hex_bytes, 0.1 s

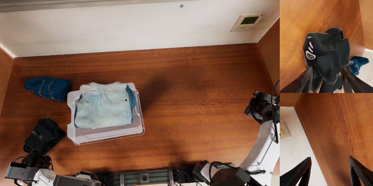R 473 699 249, 20 80 57, -28 61 -75, 59. L -500 868 45, -50 73 47, -53 -69 49, 48. Camera 955, -1 92 38, 100 1 0

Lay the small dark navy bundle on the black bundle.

80080080080080080060F7FD81D7768097F87FD813
